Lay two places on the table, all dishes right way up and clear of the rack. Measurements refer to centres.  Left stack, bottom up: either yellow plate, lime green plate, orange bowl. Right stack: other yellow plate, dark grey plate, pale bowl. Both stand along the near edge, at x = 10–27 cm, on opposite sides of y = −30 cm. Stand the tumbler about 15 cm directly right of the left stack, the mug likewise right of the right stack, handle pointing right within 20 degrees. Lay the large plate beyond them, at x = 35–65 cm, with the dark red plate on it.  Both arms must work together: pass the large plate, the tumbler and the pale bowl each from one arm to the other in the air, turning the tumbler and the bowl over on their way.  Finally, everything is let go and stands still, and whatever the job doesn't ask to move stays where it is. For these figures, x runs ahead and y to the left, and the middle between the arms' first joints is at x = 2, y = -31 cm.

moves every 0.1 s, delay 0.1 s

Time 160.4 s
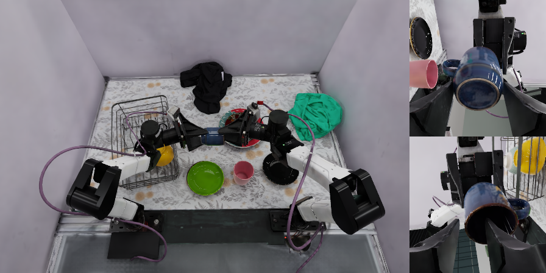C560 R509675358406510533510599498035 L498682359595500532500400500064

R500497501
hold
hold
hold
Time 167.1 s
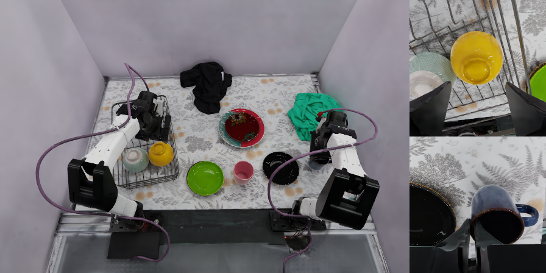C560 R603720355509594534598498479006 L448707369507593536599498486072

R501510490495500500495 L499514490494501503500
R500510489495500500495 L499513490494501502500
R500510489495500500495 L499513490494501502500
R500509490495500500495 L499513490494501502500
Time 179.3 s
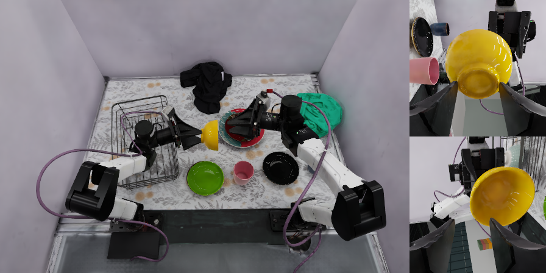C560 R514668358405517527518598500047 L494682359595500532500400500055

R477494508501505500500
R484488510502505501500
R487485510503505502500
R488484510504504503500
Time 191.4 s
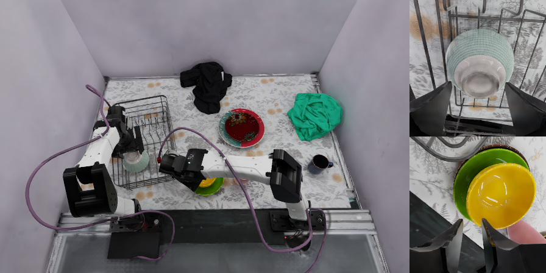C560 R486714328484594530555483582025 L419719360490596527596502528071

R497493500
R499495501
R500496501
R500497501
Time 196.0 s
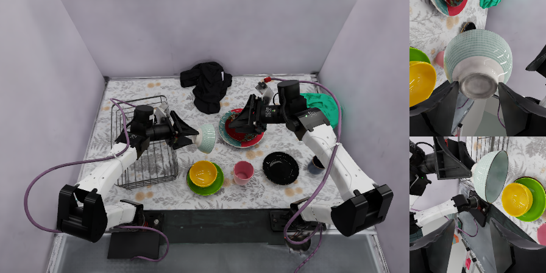C560 R520665358413540529545588514047 L489687360584537539534407514053

R496497507493501518500 L519468496514509473490
R496497505494500515500 L515470496513509477490
R496498504496499513500 L512471495512508480490
R497500503496499512500 L510473494512507482490
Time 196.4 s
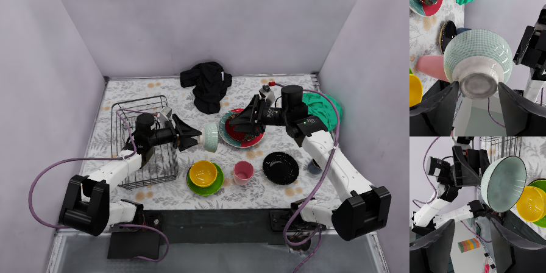C560 R519665359410531532534594505047 L492687361591519538517402509053

R497502502496499512500 L509477493511507483490
R498503502496499511500 L508479493510507485490
R498502501498498508500 L507477493509506488490
R499500501499497506500 L506475493509505490490
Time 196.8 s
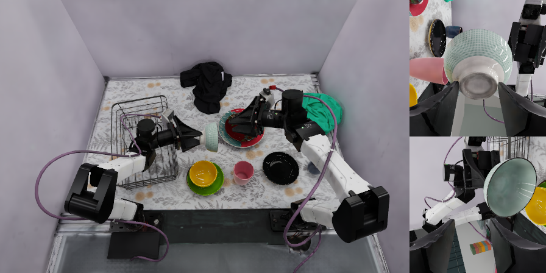C560 R519666360409526533527596499047 L493688361593509536507401508053

R499500500501496504500 L505474492509504493490
R500502499501496503500 L504478493508504494490
R500504499500496503500 L504483493506503496490
R500504498500496503500 L504483493506503496490
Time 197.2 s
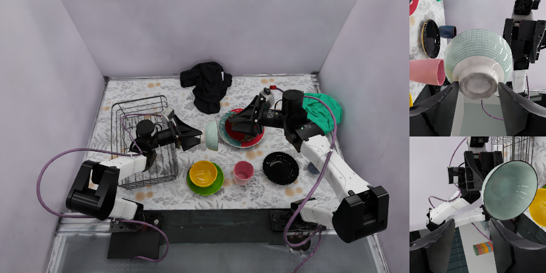C560 R519664360409523533525597500047 L493685361594504535503400504053

R500505499500496502500 L504486494505502497490
R499504499500497501500 L503488495504502497490
R499503500 L501491498503501498490
R499504501 L500494499
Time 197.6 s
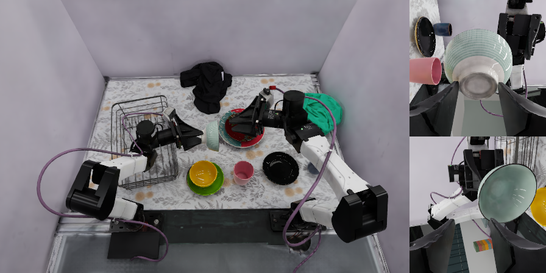C560 R519664360407521530522597501047 L494683359595501532501400501052

R500505502 L499496500
R500504501 L499498501
R500502501
hold
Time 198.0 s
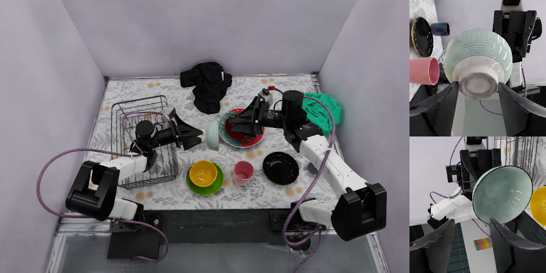C560 R518665360407521530523597500047 L494682359595500532500400500052

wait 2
R490501501500502500500
R480501502
R473503503500503501500
R472504503500503501500
R477503506500505501500
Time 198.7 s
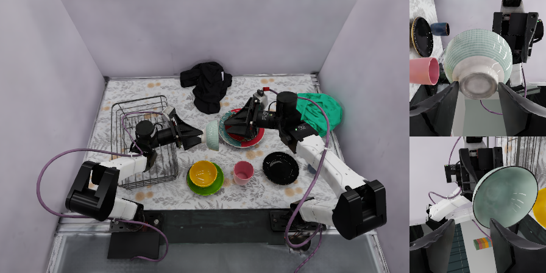C560 R512667359407522528523597500047 L494682359595500532500400500052

R485500507501505501500
R487500506501504501500
R489501505501504501500
R488502504
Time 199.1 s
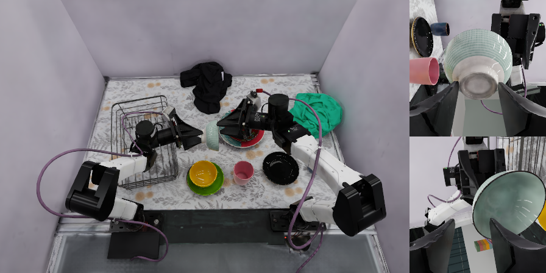C560 R508667359407521530522597500047 L494682359595500532500400500052

R489503503
R489502504
R489502503
R491501503
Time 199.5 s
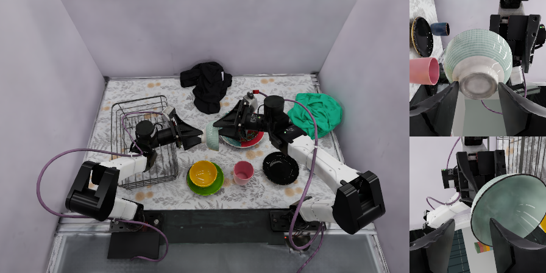C560 R505669359407521530522597500047 L494682359595500532500400500052

R494500503
R496499503
R497499503
R497499502
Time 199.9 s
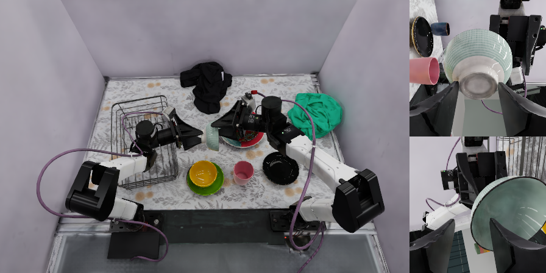C560 R504669359407521531522597500047 L494682359595500532500400500052

R497499502
R498500502
R499500502
hold
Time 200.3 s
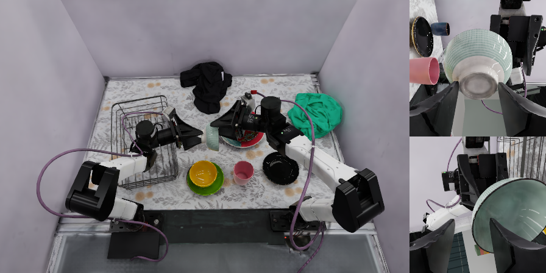C560 R503669360408521532522598500047 L494682359595500532500400500052

hold
hold
hold
hold
R500500499500499500460
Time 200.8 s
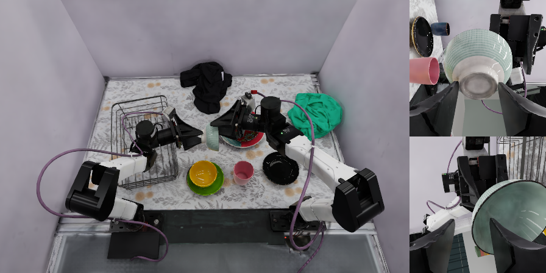C560 R503669360408521532522598500047 L494682359595500532500400500052

R500500499500499500460
R500500499500499500464
R500500500500499500493
hold
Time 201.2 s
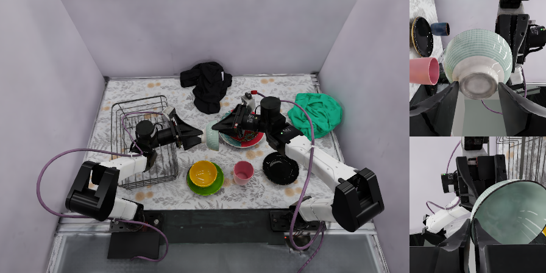C560 R503669360408521533522598499004 L494682359595500532500400500052

hold
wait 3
L500499500500500500521
R500498499 L500499500501500500521
R500498499 L500499500501500500520
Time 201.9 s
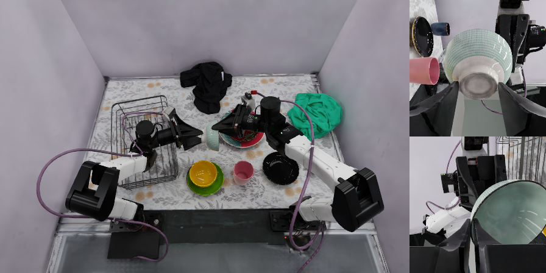C560 R503670361408522532523597498004 L494682359595500532500400500071

R500495498
R500492497 L500503499
R500493497 L500503499
R501493498 L500503498
R510496499502499498496 L497503498
R519500499502499494496 L495503498
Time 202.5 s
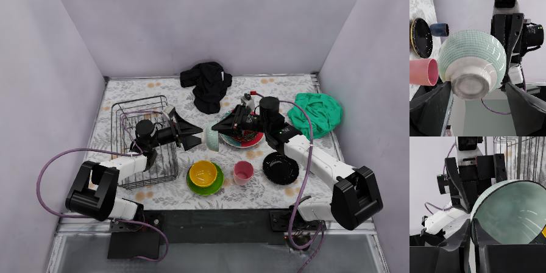C560 R503671360408523532523597498004 L494681359595500532500400499073

R527507501501500487496 L492503497
R533513504501502480496 L490502496
R534518506501502475496 L485503496499501501500
R535522505500502472496 L482506496
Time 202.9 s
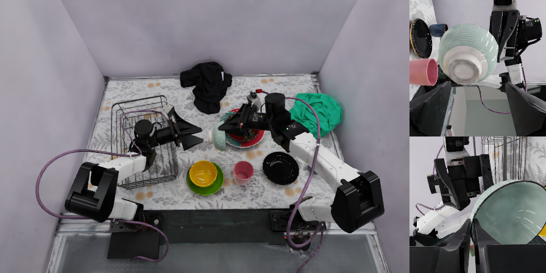C560 R511673362412534532536593499004 L493680359595498533499400497073

R537526506499503470496 L479508498496500501500
R539531507498504468496 L478509499495499501500
R541537506497504467496 L478508500495497501500
R543539504496504467496 L478506500494495500500
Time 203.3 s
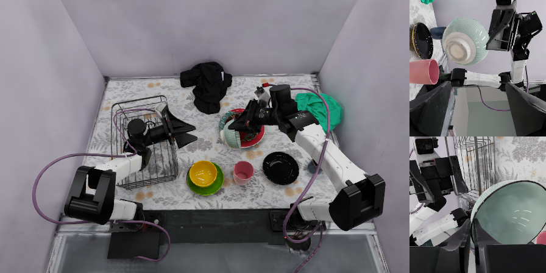C560 R520676364423554535558582501004 L487678361594497535499400495073

R545538500496504467496 L479505501494494500500
R547536498496504467496 L480506503493493500500
R548535495497503467496 L481506504492493500500
R549536493496503467496 L482507504491492499500
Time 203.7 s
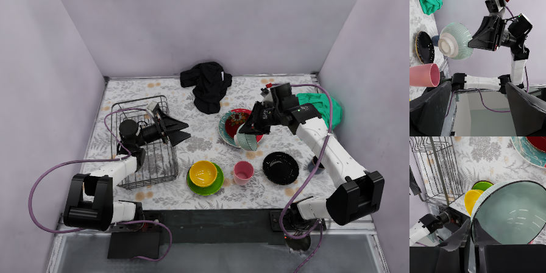C560 R531684364441572536577563499004 L481675362591496541499400492073

R550536492496503466496 L482508504491492499500
R550536491496503466496 L482508504491492499500
R549534489497503466496 L481508504490491499500
R548534487496503466496 L481508504490491499500
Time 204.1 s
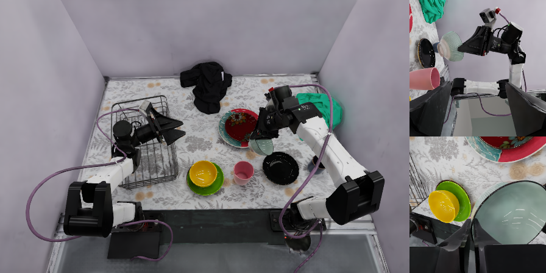C560 R542692362463585537591541497004 L476673363588495547500400491073

R546535484496502466496 L481508503490490499500
R545536480495502465496 L482509504489490499500
R544534478495501464496 L482510504489490498505
R543530479496501464496 L482510504489490498505
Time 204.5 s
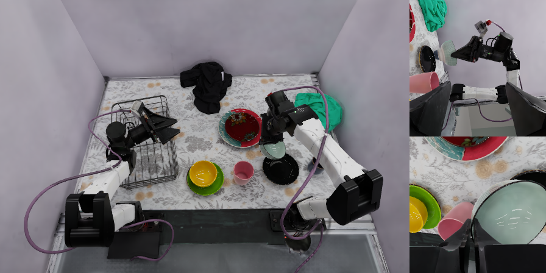C560 R550700359485592536598517497004 L472670363584495554500400491074

R540531480497501466496 L482511503489489498505
R539533480497500467496 L482511502490489498500
R534539480496500471496 L482512502490490498500
R529538484497500476496 L483514503490490498500
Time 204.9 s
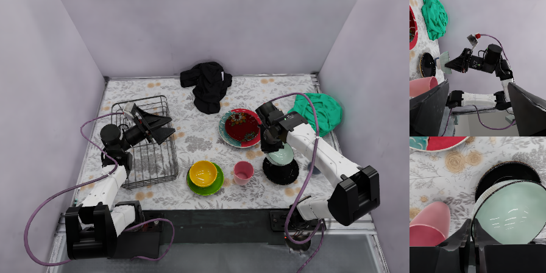C560 R556708354505594534600494501004 L467668363579495561501400490078

R524531490498501482496 L486516504489492498500
R520527495499501486496 L487518503489493498500
R518525498500502488496 L487518503490493498500
R518525497499502488496 L487518503491493498500
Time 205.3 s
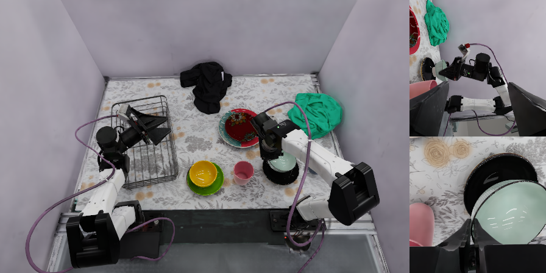C560 R558716352511594533599488502004 L464668363575495566501400492078

R517520496499502488496 L490517502491494498500
R517517496499502489496 L492517502491495498500
R517515496499502489496 L492517502492495498500
R518516495499502489496 L491518503492495498500
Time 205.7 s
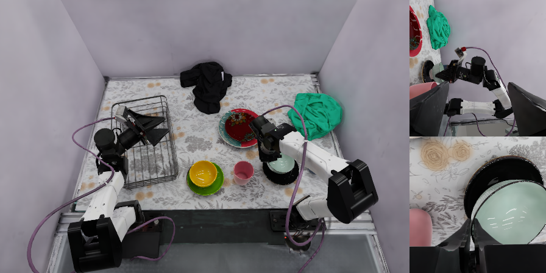C560 R557720352511594533599487503004 L463668363573496568501400492078

R519517494498502489496 L491518503492495498500
R519517494498502489496 L491517503492495498500
R519517494498502489496 L491517502492495499500
R518515494498502489496 L492517502492496499500
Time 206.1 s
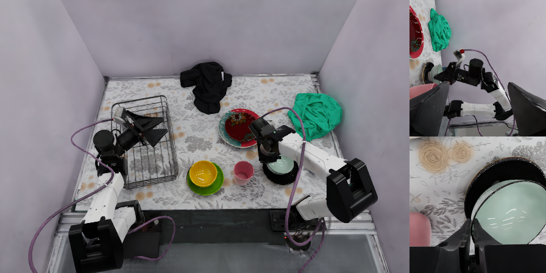C560 R557723352511594533599487503004 L461668363571496570501400493078

R519512494498502489496 L494517503492496498500
R519509494498502489496 L495518503492497498500
R519508494498502489496 L496518503492497499500
R519508493497502489496 L496517503493498499500
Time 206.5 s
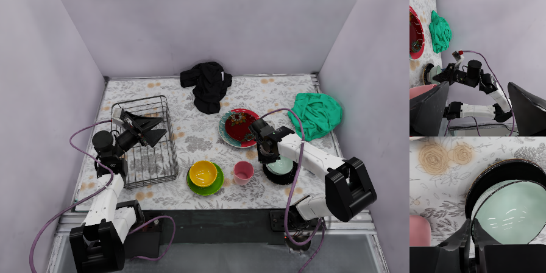C560 R557724352511594533599488503004 L461669363570497571501400494078

R519508492497502488496 L496514503494498499500
R518507493498502489496 L497509502496499499500
R515504494498502491496 L499505501
R512502494498502494496 L500502501
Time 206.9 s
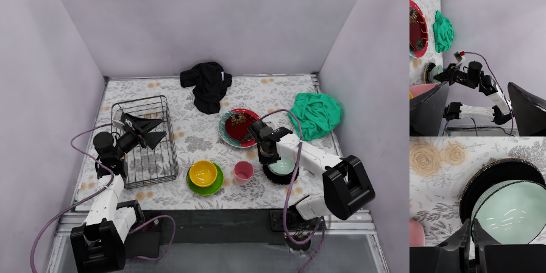C560 R560725352517593533598481502004 L460672363569499573500400499078

R507500495498501496496
R504499497
R502499499
hold
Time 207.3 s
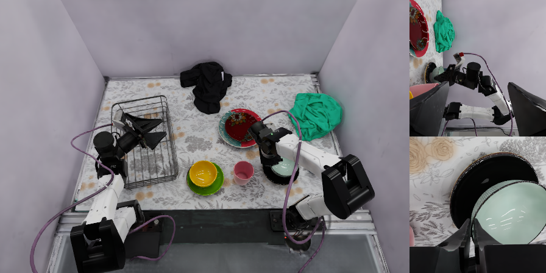C560 R562726350521593531597477502004 L460673363569500573500400500078

hold
R498499501
R498499501
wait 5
R499499501501500501522
R499499501501500501522
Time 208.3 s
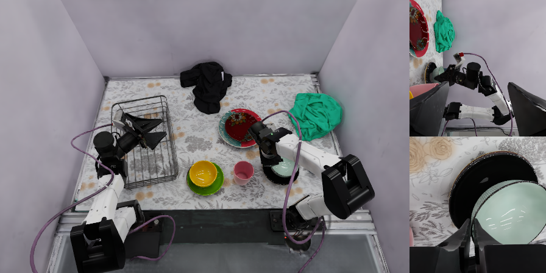C560 R562726350522593531597477501005 L460673363569500573500400500078

R499499501501500501520
hold
R498500501
hold
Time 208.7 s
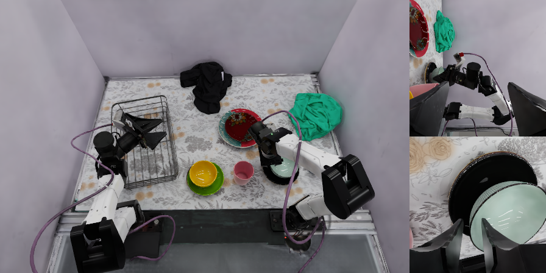C560 R563726350522593531597477501025 L460673363569500573500400500078

hold
R496488499500500501500
R495477498499500500500
R493462498498498505500
R493451499497495510500
R501453496495493517508
R508458494493491522508
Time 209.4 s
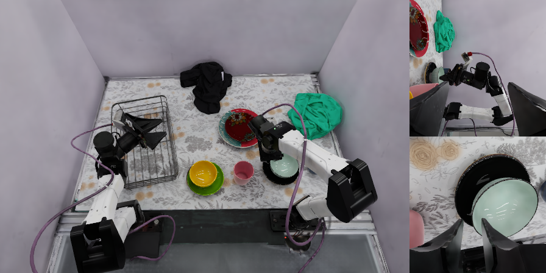C560 R560713352514593533599484503027 L460673363569500573500400500078

R515464494492491524512
R515465496494490526507
R516463501496492527512
R518461504498493528508
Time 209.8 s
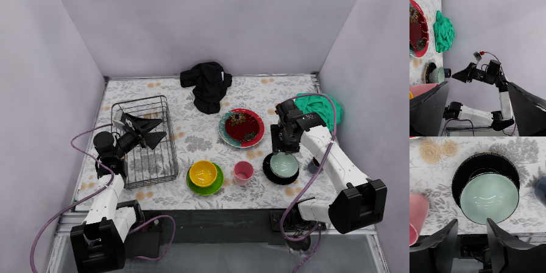C560 R570702353495595530600505501040 L460672363569500573500400500078

R520459506500494528512
R520460507500494528507
R519464507499494528512
R517464507499494529508
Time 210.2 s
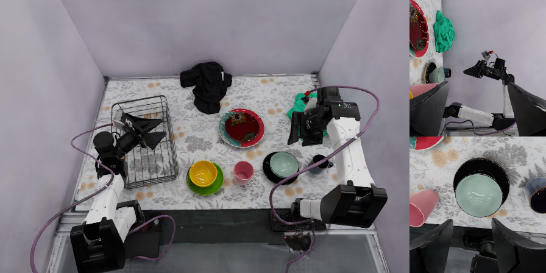C560 R582689357477592533597526496054 L460672363569500573500400500078

R505475503499493523505
R494484499500492517500
R485492495500492512500
R485494497501493510500
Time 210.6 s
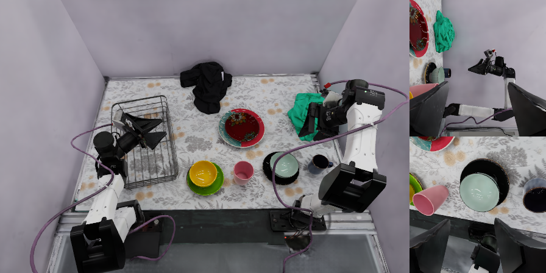C560 R586684358464588531592539496059 L460672363569500573500400500078

R489494501502495508500
R491494503502496507500
R493495503502497506500
R495497503501498504500
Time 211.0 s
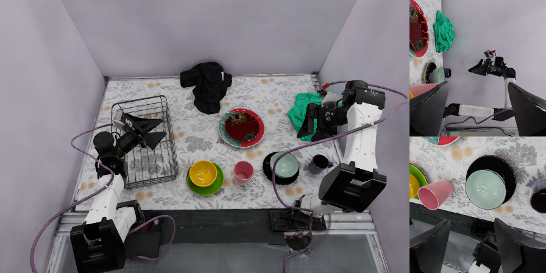C560 R584683358459586530590543500059 L460672363569500573500400500078

R496499501501499503500
R498500501
hold
hold
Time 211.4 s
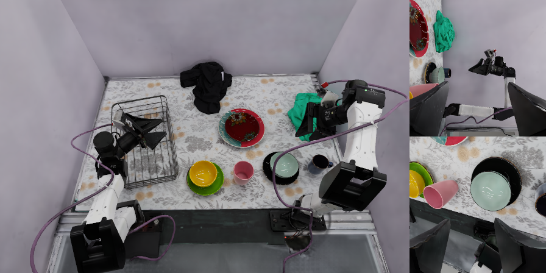C560 R583683358456585530589545501059 L460672363569500573500400500078

hold
hold
hold
hold
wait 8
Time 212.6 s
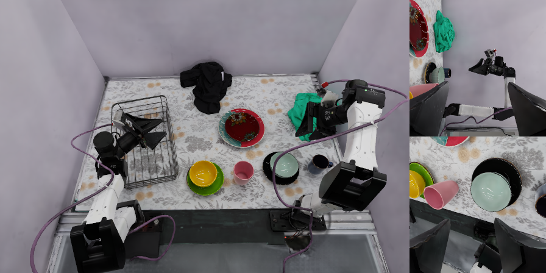C560 R583683358456585531589545502059 L460672363569500573500400500078

done
